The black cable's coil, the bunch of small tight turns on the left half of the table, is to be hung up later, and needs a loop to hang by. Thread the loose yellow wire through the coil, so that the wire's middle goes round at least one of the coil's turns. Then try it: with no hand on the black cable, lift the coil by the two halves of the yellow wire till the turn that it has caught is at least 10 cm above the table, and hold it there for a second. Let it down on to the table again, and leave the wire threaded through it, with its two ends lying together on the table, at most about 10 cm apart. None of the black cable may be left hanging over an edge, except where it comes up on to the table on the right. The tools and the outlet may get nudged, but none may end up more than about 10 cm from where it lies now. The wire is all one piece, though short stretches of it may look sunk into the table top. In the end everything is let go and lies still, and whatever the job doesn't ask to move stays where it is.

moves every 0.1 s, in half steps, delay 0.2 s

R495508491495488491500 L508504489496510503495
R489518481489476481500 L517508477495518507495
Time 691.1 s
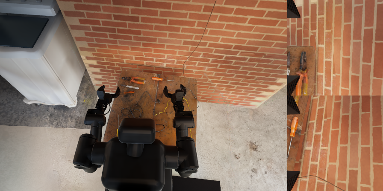C560 R561782440489525596599501511108e567780292 L444792444517530594599498483108e427783298

R491518477490474475491e592476497 L516508471495522509490e432486494
R488518475490474475491e593472501 L520512471493522509492e426482494
R488522475488472473487 L516514471494522511490
R486520476488472475491 L524512470493524507493
R489518477488472475490 L520512471491522507490
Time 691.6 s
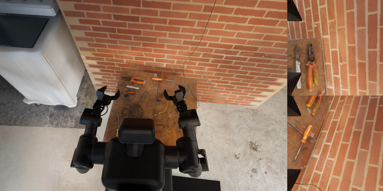C560 R557787435474536590594486532101e583775292 L448794438530535589594503467098e416781297

R489516479488472475493 L518510471493522509493
R489514479490472475491 L520508471495522509490
R489514479490472475493 L520510471493522509493
R489516479488474475491 L520510471493522507490
R491516479489474477493 L518508473493522507493
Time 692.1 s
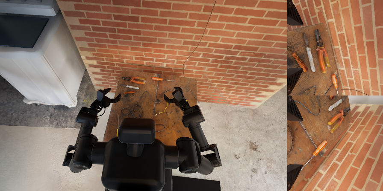C560 R554792428462552576577473557087e598767296 L453797431544544578585507448085e406777298

R489516479491472477491 L520510473493522509490
R491518481490472475493 L520510473493522509493
R491520479488472475491 L520508471493522509490
R491518481488472475493 L518508473495522509493
R491518481490474475491 L520508473495524507490
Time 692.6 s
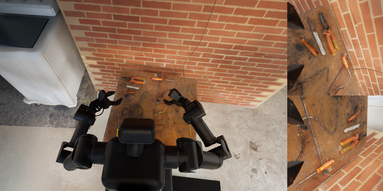C560 R550797422457568559553466578075e609757303 L458800423555552565573508432073e397772301

R491516481491474477493 L518510473493522507492
R491518479489472477491 L516510473493522509490
R493516483490472475493 L518510471493522509493
R491516483490472475491 L516510473493522509490
R489516481489474477493 L518510473495522509493
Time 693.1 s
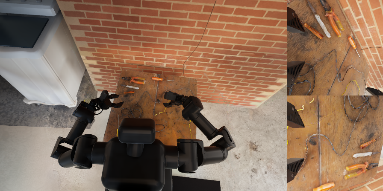C560 R547803415460582540524467591063e613749312 L463802415563560549556508418059e391767306

R491516483491474477491 L517510475495522509490
R489516483491472477493 L518510473493522507493
R487518482489472477491 L518508473493522507490
R487516482489474477493 L518508473493522509492
R487516482491474477491 L516508473495522509490
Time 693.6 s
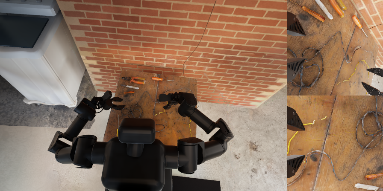C560 R545808409471593522493475597051e611745322 L467805408567567532538506408046e388763312

R485516482491472477493 L516508473495522509493
R491510491494484487495 L510506484497514505495
R493508495494486489493 L510504488497512505493
R497510490494484487494 L510508484495514505494
R490510489494484487500 L512506484497514505495
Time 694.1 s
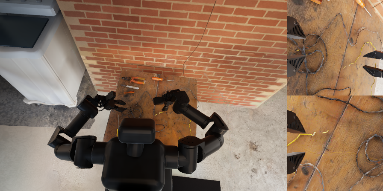C560 R542812404485598509470487594041e607743330 L471807402567572518521504402035e387760317

R497506494497490492500 L505504491498508502500
R496504499497492494494 L505502491498506502494
R499506496497490490495 L505504489499508504494
R495508493497488490500 L508504489499510504500
R495508491495488491500e491484522 L508504489497510505500
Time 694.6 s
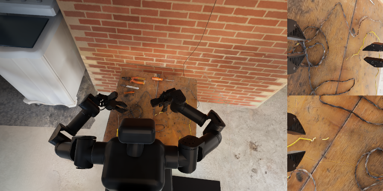C560 R542814402493600503459495591033e604743334 L473808398566575510512502401027e388759321

R495506495495490491500e491480523 L507502491496508503500
R498500502499494494500 L505500495
hold
hold
hold
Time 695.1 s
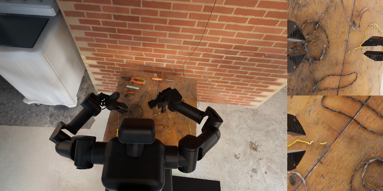C560 R540816400500600499451500587032e602741338 L474809396564577504507500400024e388758323

R500518498
R497534496
R499528492
R497526492
R497526496
R497528492
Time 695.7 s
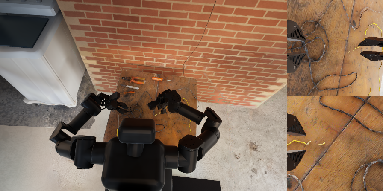C560 R540820400500600500451500587032e601742337 L475809396564577504506500400024e388758323

R499518496
R500516498e501494504
R500516498e501494504
R502514500
R502514502
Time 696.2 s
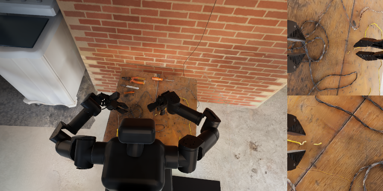C560 R539825399500600500451500587032e600743337 L475809396564577504506500400024e388758323

R500516500
R500514498
R499508496500502500469
R500504498500502500469
R500502498500500500479
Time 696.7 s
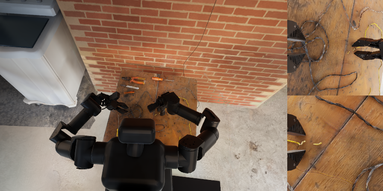C560 R540828399500600500451500587027e600743338 L475809396564577504506500400024e388758323

R498504498
R500502498
R499502496
R499502496
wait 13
R488478500
R478452501
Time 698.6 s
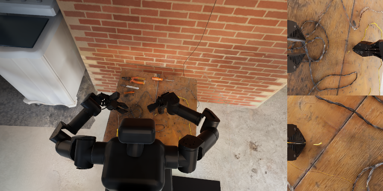C560 R540828399500600501452500588002e600743338 L475809396564577504506500400024e388758323

R453456523507494507500
R438472543514488512500
R437490541514486510500
R440494545514486510500
R458496532509492507500
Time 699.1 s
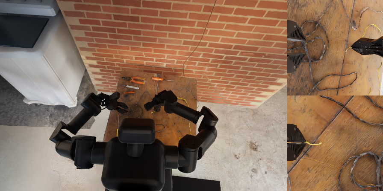C560 R530822403495600505447494585002e597743340 L475809396564577504506500400024e388758323

R460496532509492507500
R449498538512488510500
R458496532509492507500
R467498525509494505500
R467500523509494505500
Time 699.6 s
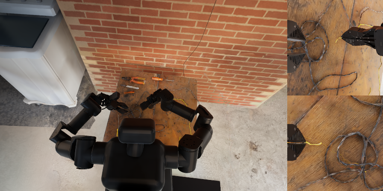C560 R517823411486598513440482578002e591745344 L475809396564577504506500400024e388758323

R470502518507494505500
R476500516505494503500
R485502506
R490504501
R492506499
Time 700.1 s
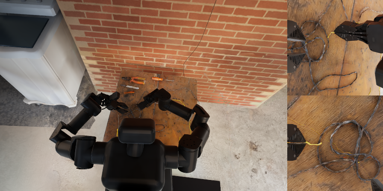C560 R509824414481597517437475573002e587746345 L475809396564577504506500400024e388758323

R492508497
R492506497
R492506497
R494504499
hold
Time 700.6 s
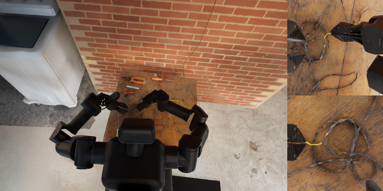C560 R507826413481597517436475573002e586747345 L475809396564577504506500400024e388758323

R501498504
R503496504
R503496504
R501498504
R501498504
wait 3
R491498495
R482498488
R475498481
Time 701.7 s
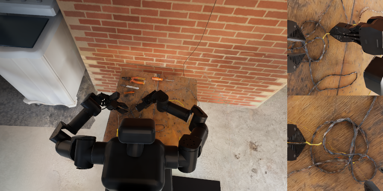C560 R507826413482597517437475573002e585748345 L475809396564577504506500400024e388758323

R474500477500500502500
R477500479498502502500
R476500477496502503500
R485498478491514507500
R492496475486524512500
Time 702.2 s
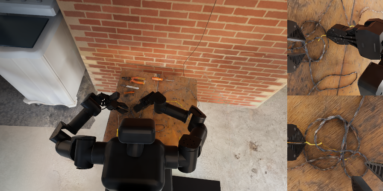C560 R502825410481597518438474574002e584749345 L475809396564577504506500400024e388758323

R497494476482526515500
R497494476482526513500
R501494480482526513500
R497494476482526515500
R497494478484528514500
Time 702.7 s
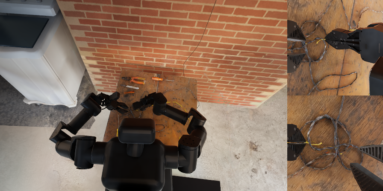C560 R501824405474596510459480589002e583752342 L475809396564577504506500400024e388758323

R499494478482526515500
R499494478484524512500
R500494484485522510500
R496496484489516510500
R496494486489516510500
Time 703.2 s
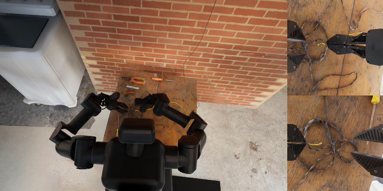C560 R501822401465594503483491598002e584756338 L475809396564577504506500400024e388758323

R495494480487520510500
R496494484489518510500
R494498489495506505500
R497500494
R497500496
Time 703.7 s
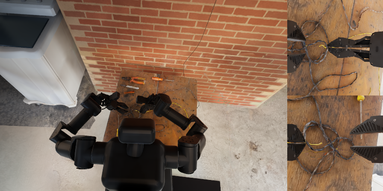C560 R501821398458591500498499600002e584759335 L475809396564577504506500400024e389758323

R497500496
R497500496
R497500496
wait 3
L529508502500504500495
L555514504500506500495
L544510500
L535510503500504500493
L535512507500504502494
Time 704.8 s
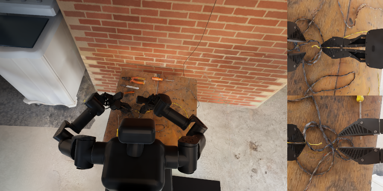C560 R500821397458591500498500600002e584759335 L481810396565576502504500400021e393760326

L538512500
L524508501
L516512502
L512514502
L510514501
